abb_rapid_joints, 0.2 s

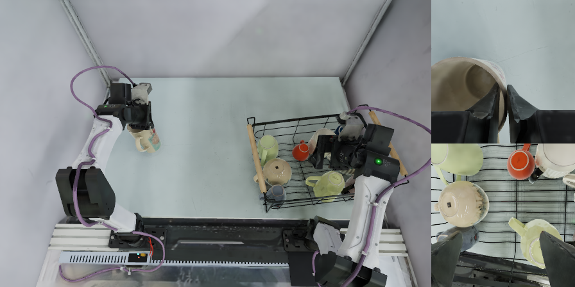R joints -21 53 63 -64 -27 -16, 211 -314 224, 66 23 -71, 14 -97 -19, 85. L joints 1 88 75 -41 14 6, 375 274 170, 58 -24 -78, -21 -97 14, 7. Camera -174 -3 966, 51 4 -86, 2 -100 -3
T_ROB_R: MoveAbsJ [-21.2,53.0,63.1,-64.0,-27.2,-16.2], vmax, fine, tool0;
T_ROB_R: g_MoveTo 84.6;
T_ROB_L: MoveAbsJ [0.6,88.1,74.9,-41.3,13.7,6.5], vmax, fine, tool0;
T_ROB_L: g_MoveTo 7.0;

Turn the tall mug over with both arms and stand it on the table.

T_ROB_R: MoveAbsJ [-25.5,55.2,63.5,-69.5,-21.8,-24.3], vmax, fine, tool0;
T_ROB_L: MoveAbsJ [3.8,87.4,72.6,-28.9,13.2,12.9], vmax, fine, tool0;
T_ROB_L: g_MoveTo 0.0;
